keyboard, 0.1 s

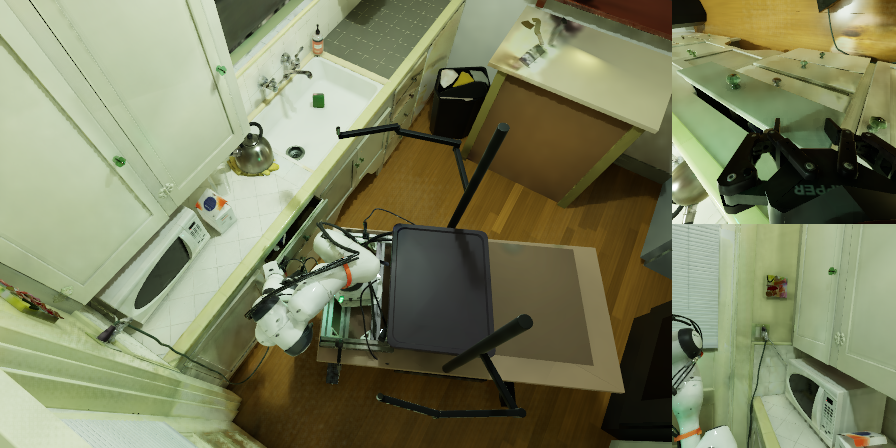R -255 1777 703, 1 74 67, -43 61 -67, 70. Camera 1644, 0 89 46, 100 0 0

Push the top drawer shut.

> a5 w3
